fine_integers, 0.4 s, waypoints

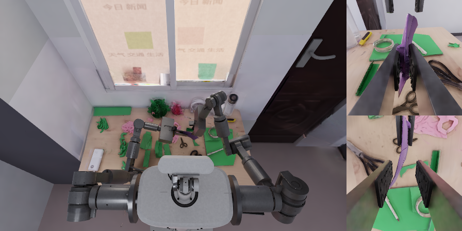R 453 -76 186, 1 21 -98, 100 -5 -1, 29. L 456 -25 140, -6 -95 -31, -100 7 -1, 9. Camera -137 15 1276, 55 3 -84, 2 -100 -3
45282,-7584,18638,-21593,-20560,-2270,2869,45632,-2468,13961,13804,-14803,10062,857

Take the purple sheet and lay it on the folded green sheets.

45095,-8387,20038,-21654,-20504,-2280,5212,45620,-2469,13961,13927,-14814,10007,0
